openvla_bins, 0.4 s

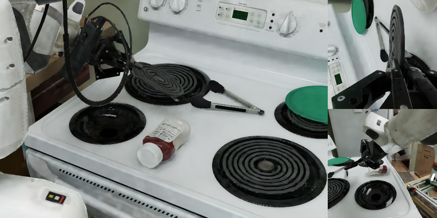R -66 -99 1185, 83 36 43, -52 78 36, 8. Camera 687, 0 -85 -53

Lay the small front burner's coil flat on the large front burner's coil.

159 140 108 128 137 132 0
